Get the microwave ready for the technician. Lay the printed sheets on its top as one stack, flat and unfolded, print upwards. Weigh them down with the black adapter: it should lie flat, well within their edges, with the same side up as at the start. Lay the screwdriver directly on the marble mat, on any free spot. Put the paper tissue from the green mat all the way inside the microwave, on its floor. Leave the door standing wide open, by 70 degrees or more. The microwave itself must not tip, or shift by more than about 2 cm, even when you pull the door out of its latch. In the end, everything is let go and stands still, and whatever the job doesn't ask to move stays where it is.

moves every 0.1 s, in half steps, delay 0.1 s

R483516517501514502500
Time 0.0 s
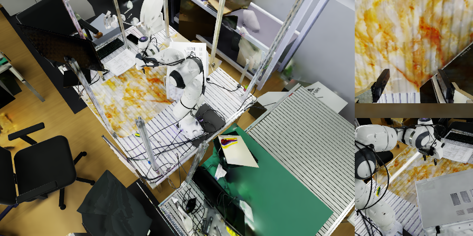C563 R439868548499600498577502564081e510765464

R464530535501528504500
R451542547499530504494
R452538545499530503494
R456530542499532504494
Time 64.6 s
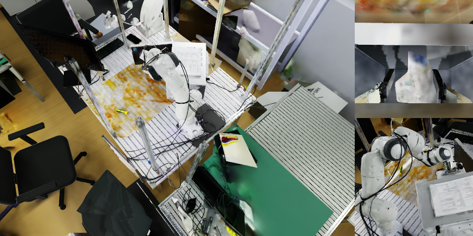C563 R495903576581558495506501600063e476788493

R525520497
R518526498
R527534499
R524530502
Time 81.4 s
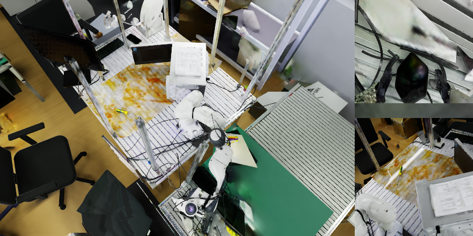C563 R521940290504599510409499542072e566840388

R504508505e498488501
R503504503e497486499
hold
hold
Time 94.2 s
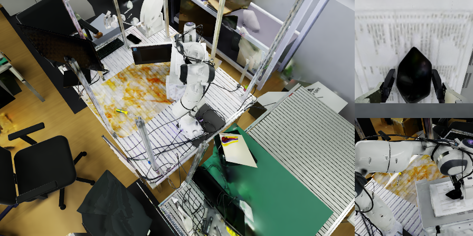C563 R521861569500599489600500496060e526765461

hold
hold
R501502502500500500522
R501502502500500500522
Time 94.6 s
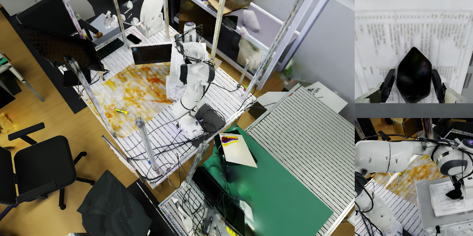C563 R521861569500599489600500496062e526765461

R501500502500500500518
hold
hold
hold
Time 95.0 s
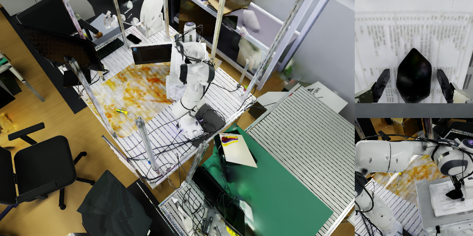C563 R521861570500599489600500496080e527765460

hold
R499456498
R500410500
R499378498
R501384497
R500444500
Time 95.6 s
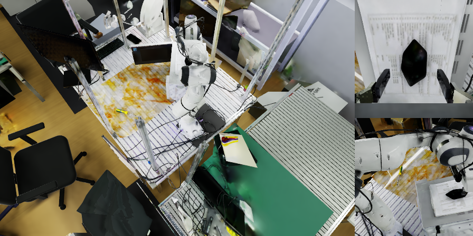C563 R521840569499599490600501496080e528765457

R501486502
R502512499
R503504501
R502494499
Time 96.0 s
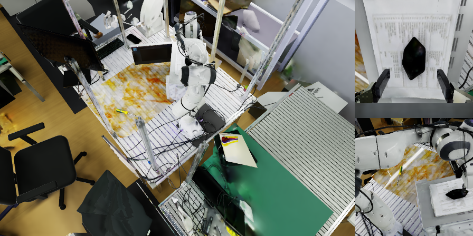C563 R521839570499599489600500496080e528765457

hold
hold
hold
hold
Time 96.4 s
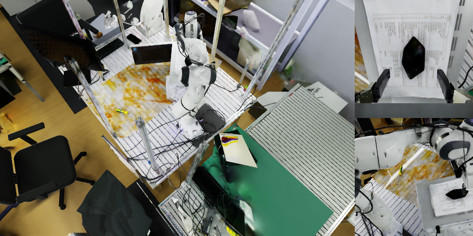C563 R521838569500599489600500496080e528765457

hold
hold
hold
hold
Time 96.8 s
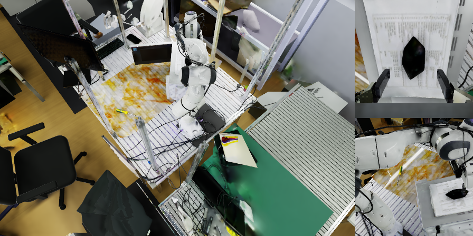C563 R521838569500599489600500496080e528765457

hold
hold
hold
hold
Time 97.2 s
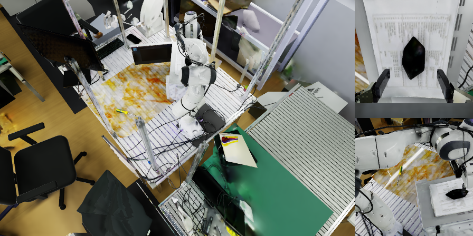C563 R521838570500599489600500496080e528765457

hold
hold
hold
hold
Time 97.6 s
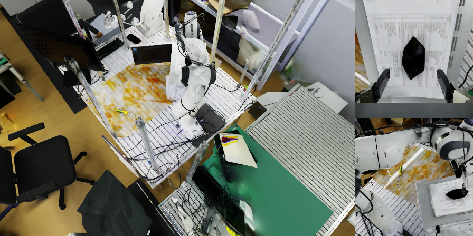C563 R521838570500599489600500496080e528765457

done
